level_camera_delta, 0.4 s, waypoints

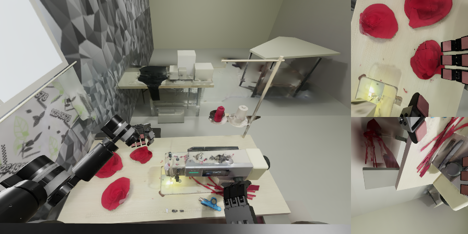R 294 778 180, -29 73 62, 69 -29 66, 106, tips -34 87 165, 41 198 217, 36 224 192, 34 245 163. L -196 750 555, 68 61 41, 71 -68 -18, 81, tips -27 -96 160, -5 -179 186, -10 -203 162, -12 -221 132. Base. Camera 884, 0 68 73, 100 1 0

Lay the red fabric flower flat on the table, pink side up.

R500500500t500500500i501499499m500500500r500500500 L482497462494531500511t499500500i514488509m513487509r514487507
